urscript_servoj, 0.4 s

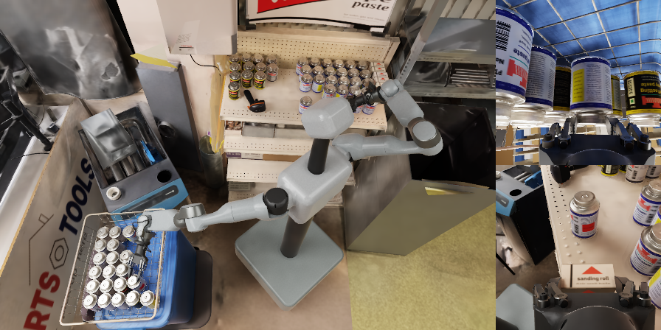R joints -9 -67 -37 119 80 -11 -64, 225 -448 75, 57 35 -74, 52 -85 0, 75. L joints 163 32 -73 -38 18 26 76, 260 876 -195, -54 74 -39, -84 -53 14, 44. Camera -381 694 1503, 39 -33 -86, -65 -76 0
servoj([-0.1620, -1.1662, -0.6463, 2.0722, 1.4041, -0.1875, -1.1116]) # right
rq_move(41) # right
servoj([2.8448, 0.5573, -1.2723, -0.6559, 0.3154, 0.4576, 1.3289]) # left
rq_move(130) # left

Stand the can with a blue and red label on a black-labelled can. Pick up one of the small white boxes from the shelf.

servoj([-0.1632, -1.1724, -0.6337, 2.0675, 1.4098, -0.1941, -1.1238]) # right
rq_move(159) # right
servoj([2.8272, 0.5521, -1.2691, -0.6560, 0.3238, 0.4470, 1.3421]) # left
rq_move(255) # left
